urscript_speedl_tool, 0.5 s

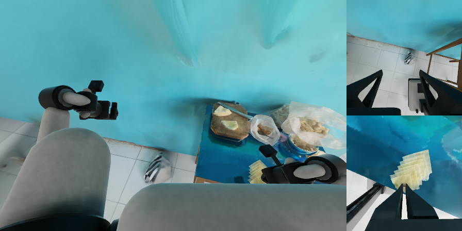R 363 573 210, -6 97 25, 98 1 20, 6. L -282 422 420, 0 81 58, 100 0 0, 89. Base. Camera 619, 0 72 70, 100 0 0

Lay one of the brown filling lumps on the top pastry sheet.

speedl(in_tool([-0.007, -0.004, 0.007, 0.00, 0.00, 0.00]), a=5) # right
rq_move(244) # right
speedl(in_tool([0.000, 0.000, 0.000, 0.00, 0.00, 0.00]), a=5) # left
rq_move(2) # left
set_base([0.000, 0.000, 0.000])
